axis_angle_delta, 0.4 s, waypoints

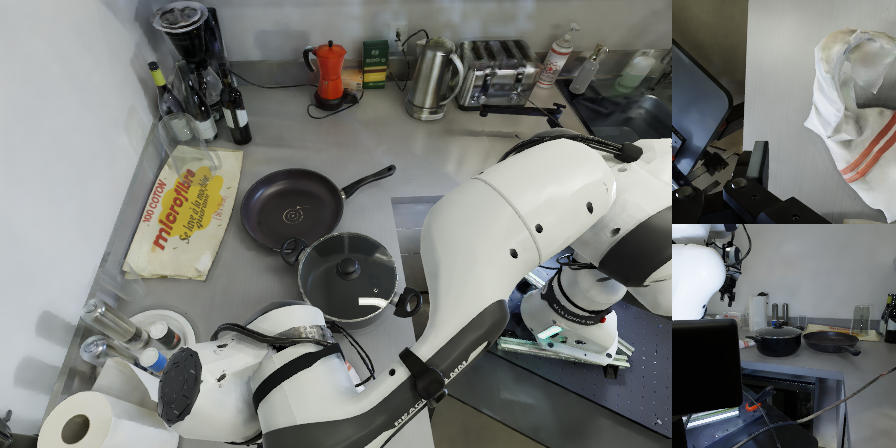R 363 486 243, -37 -21 -90, 74 52 -43, 88. Camera 319 554 921, 27 -51 -82, -89 -47 0

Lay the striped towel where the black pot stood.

position: 0.5 0.2 -0.3; rotation: -0.82 -0.29 -0.50 0.8
